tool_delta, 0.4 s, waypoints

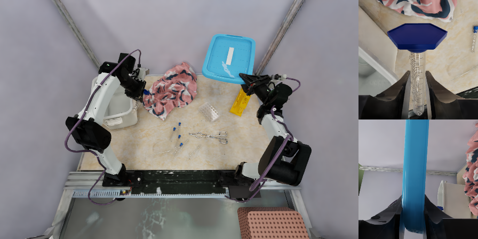R 276 528 517, -41 -8 91, -2 100 8, 17. L -229 632 477, 20 93 31, 91 -5 -42, 19. Camera 859, -3 87 48, 100 3 0

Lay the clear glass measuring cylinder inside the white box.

R499500500500499500483 L500367478512519461481
